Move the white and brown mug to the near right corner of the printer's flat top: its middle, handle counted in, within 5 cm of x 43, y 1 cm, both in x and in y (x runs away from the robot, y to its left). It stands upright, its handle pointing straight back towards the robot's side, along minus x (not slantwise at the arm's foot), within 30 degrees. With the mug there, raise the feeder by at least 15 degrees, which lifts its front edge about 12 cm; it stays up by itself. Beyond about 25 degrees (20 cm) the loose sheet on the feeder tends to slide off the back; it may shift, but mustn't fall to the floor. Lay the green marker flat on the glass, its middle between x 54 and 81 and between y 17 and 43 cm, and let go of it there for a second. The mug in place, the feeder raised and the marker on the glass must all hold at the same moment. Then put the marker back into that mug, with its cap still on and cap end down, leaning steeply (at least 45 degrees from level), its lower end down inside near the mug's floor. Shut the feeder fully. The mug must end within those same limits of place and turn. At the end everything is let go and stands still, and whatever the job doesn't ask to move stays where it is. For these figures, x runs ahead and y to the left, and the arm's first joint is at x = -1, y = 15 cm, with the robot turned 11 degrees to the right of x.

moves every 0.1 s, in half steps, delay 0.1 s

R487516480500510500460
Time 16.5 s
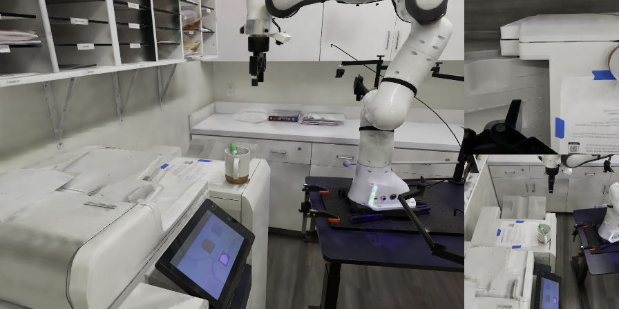C520 R523537540501600503469503405088e638470504

R473534461498520500460
R460550441498528500460
R452560431498532500465
R452560433498532502476
R452560433497534503486
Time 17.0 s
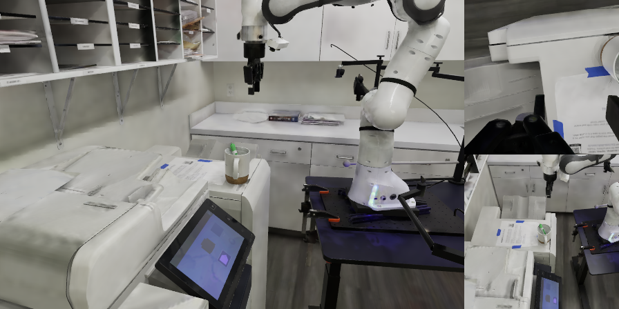C520 R518543533501600503457504410048e634469504

R454558430497534503500
R457554434497534503500
R456554432497534503500
R456556430495534503500
R456554432495534503500
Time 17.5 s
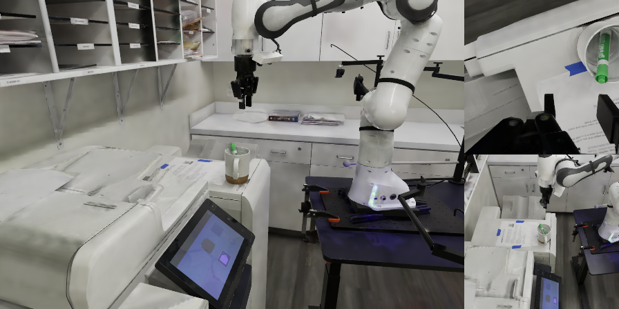C520 R510553521501600503441503420039e627469503

R456556432496534501500
R456556432496534501500
R458552433496532501500
R466538450496524501500
R470530458496522501500
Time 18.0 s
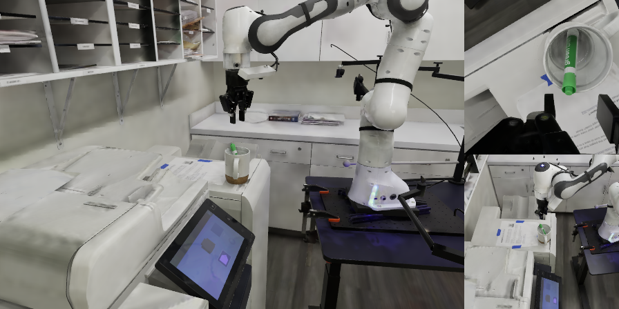C520 R503563510501600502427502432039e620469503

R471522463497520503500
R471518463497518503500
R474516465497516503500
R477514468496514501500
R479510472496512501500
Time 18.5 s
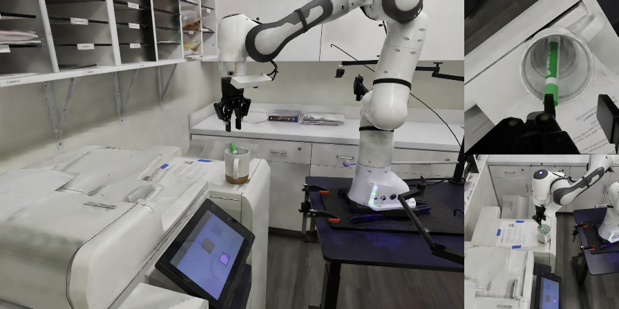C520 R500568505500600502420501440039e615469504

R480508474496512501500
R480508474496510501500
R480508474496510501500
R482508475496510501500
R485504481496508501500
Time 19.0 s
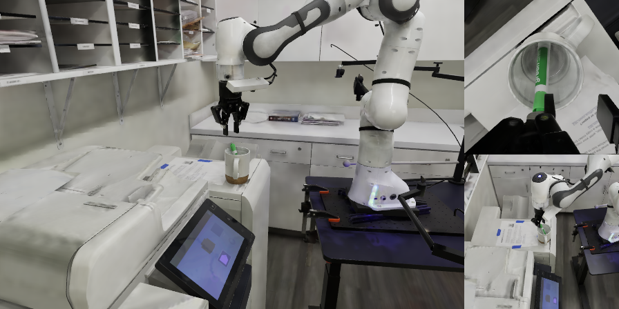C520 R498570503500600501418501443039e613469504

R488500484496506501500
R489498488
R491496488
R491496488
R492498490
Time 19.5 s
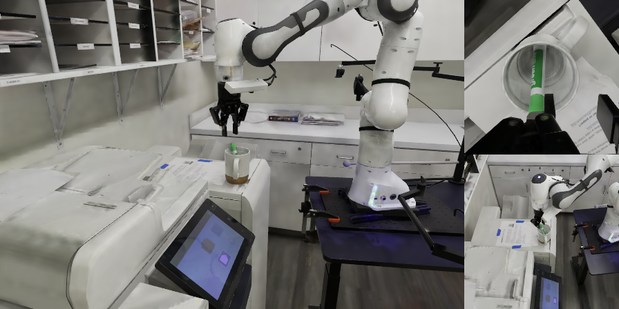C520 R497571501500600500416500445039e612470504

R494500493
R497500497
hold
hold
hold
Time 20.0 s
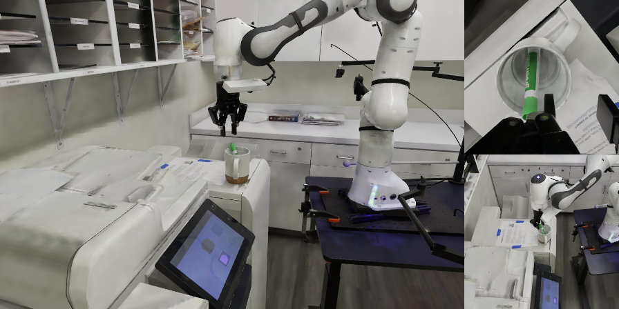C520 R496571500500600499416500446039e610470504

hold
R500524500
R498548500
R496576501
R498596500
R500598502
R503590503
R503572505
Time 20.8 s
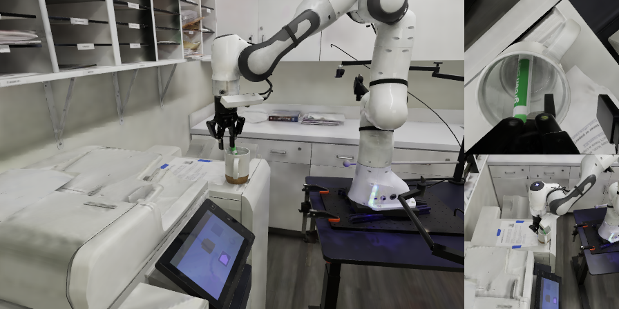C520 R494584499500600498415499447039e605471505

R505558505
R506542507506498501500
R508532508506496501500
R508520510506496501500
R508512510507496503500
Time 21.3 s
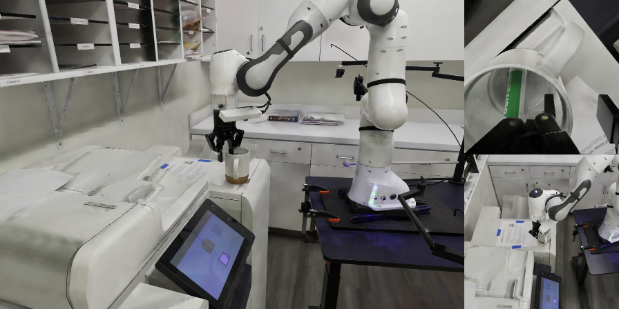C520 R494593499501600496415499447039e599472506

R509506512507496503460
R511504512509496502460
R511504512508496500463
R513504511506496501474
R510502508504498501484
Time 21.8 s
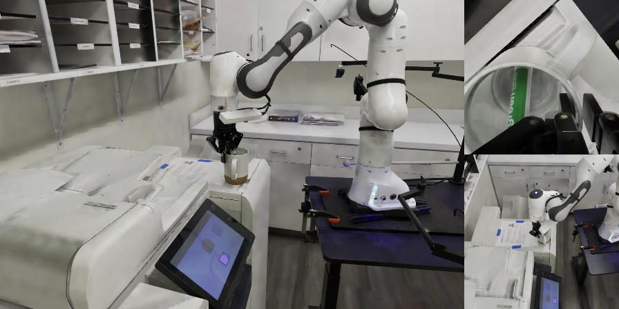C520 R493594499501600497415499447016e598473506

R507500505504500501491
R508500506502500502491
R508500506502500502491
R508502506
R505502505
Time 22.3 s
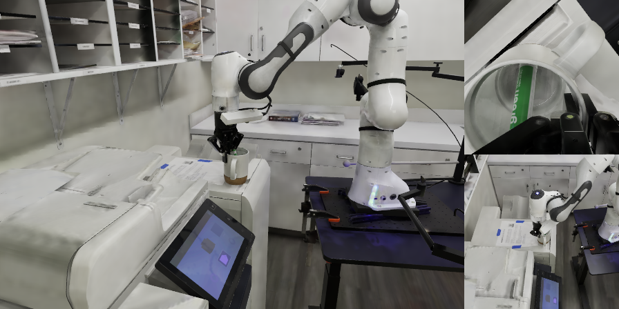C520 R494594499500600499416499446008e599472506

R505502505
R505502505
R503476505
R503448503
R503448503
R501450504
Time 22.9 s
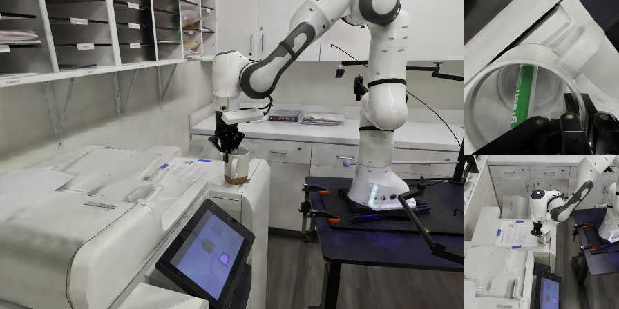C520 R495593500500600500416499446008e600472506

R498456502
R496464501
R496468499
R496470499
R494470499
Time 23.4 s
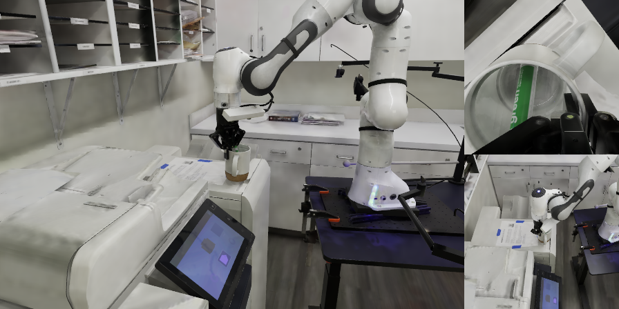C520 R495591500500600500416500446008e602472505

R493476497
R493486497
R495496495
R497504495
R497506495
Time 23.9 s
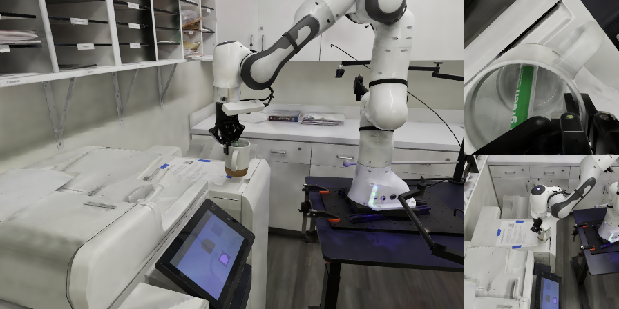C520 R495587501499600501415500447008e604471505

R497506495
R497506497
R497506497
R498506498
R501506506500488500491
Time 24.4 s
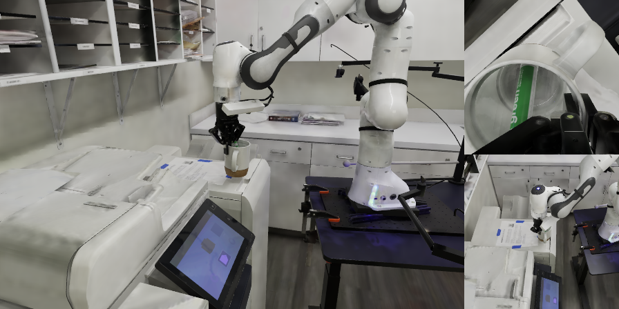C520 R495587500500600500415500447008e604471505

R505504511500476500491
R510502518500464500491
R517500523500456500491
R525500527500450500491
R529500528500448500491
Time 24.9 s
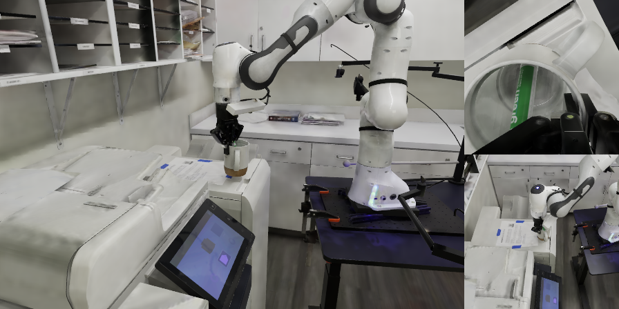C520 R495588502500600499427500432008e603471506

R535498527500446502491
R537496529502446502491
R541492528503446503491
R541490528503446503491
R541490528501446504491
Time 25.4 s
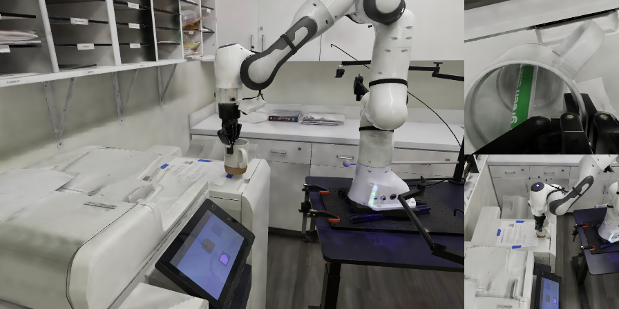C520 R498589507502600498452500413008e604471506

R541490528501446504491
R541490528501446504491
R541492528501446504491
R541492528501446506491
R539492526503446505491
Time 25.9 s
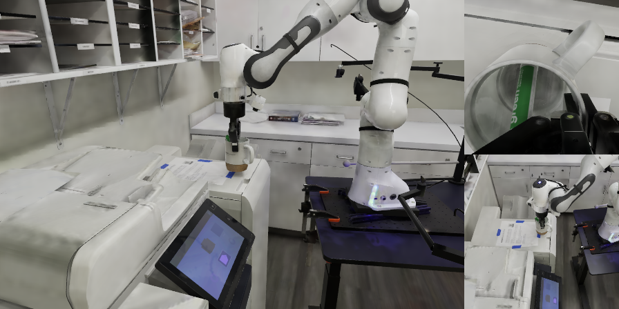C520 R502589512503600498488498401008e608470506

R539490526503446505491
R537490527503446505491
R537490527501446506491
R537492527501444506491
R537492527503444505491
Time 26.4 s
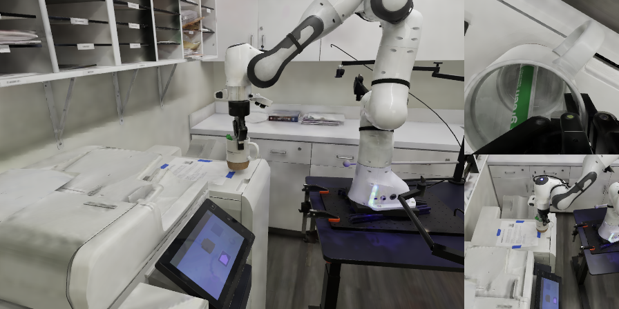C520 R507589517503600498523497403008e611470507

R536492525503444505491
R536494523504446507491
R534498523504444507491
R529508520504454507491
R524518515504462507491
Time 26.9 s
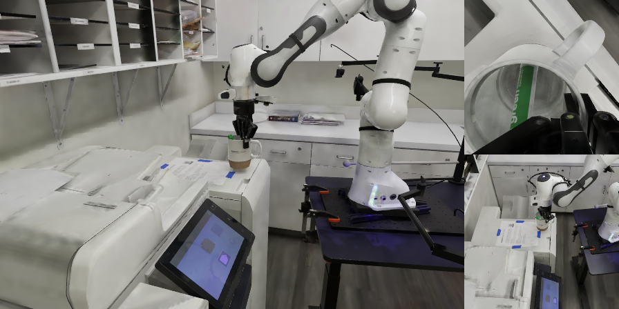C520 R511589522504600498554496416008e614469507

R516524509504476507491
R509524504506486509491
R504520501506492509491
R500518500506496509491
R498512500506496507491
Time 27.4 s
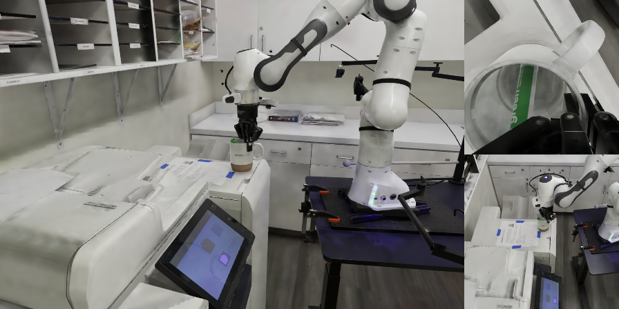C520 R514593524504600497564496423008e615469507

R498510502506498507491
R500510502506498507525
R500510502506498507525
R500508502505498505524
R502510502505498505514
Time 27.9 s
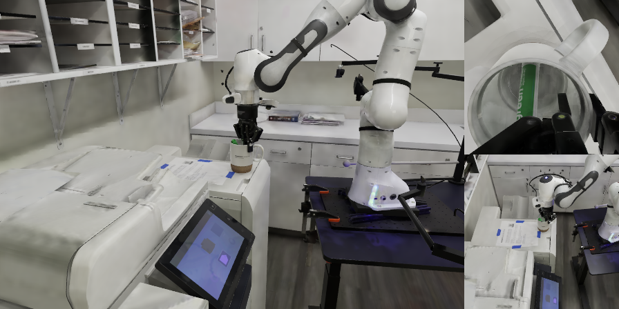C520 R513593524503600498564497423024e615469507

R505508503505498503500
R507508503
R506504501
R504498501
R502496500
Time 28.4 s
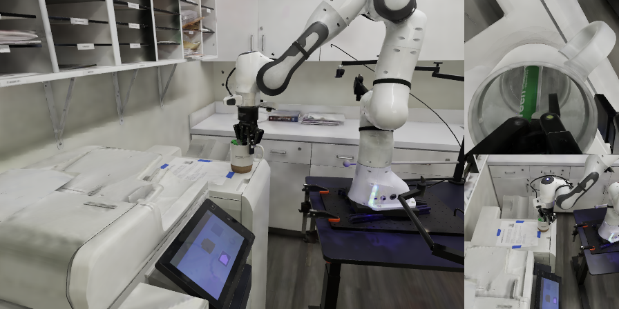C520 R514595524501600499566499425033e615469508

R500494500
R502496500
hold
R502468500
R502438500
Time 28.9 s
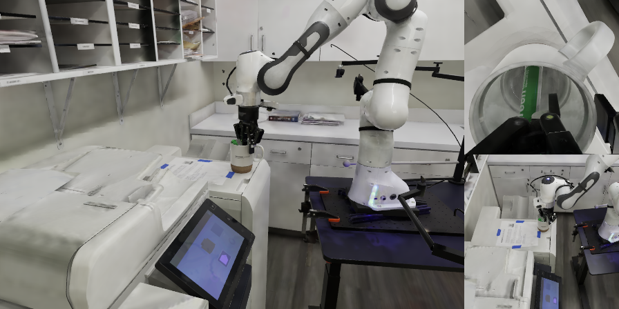C520 R513594524500600500565500424033e616469507

R496408511492500508500
R488390521484502518500
R486408530477502524500
R486436528473500525500
R488464521472498523500
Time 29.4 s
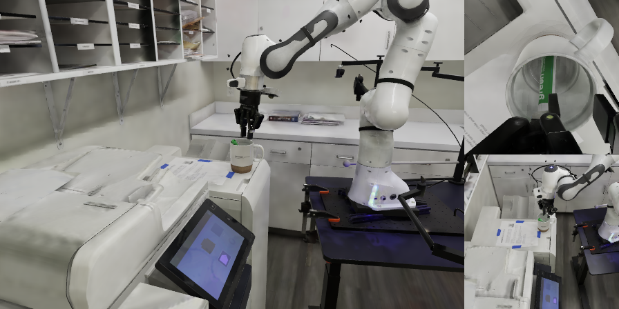C520 R512581527492600497563502422033e625469507

R492486508479496517500
R488496503483496516500
R486496501485496516500
R484494502483496516500
R483492506484498518500
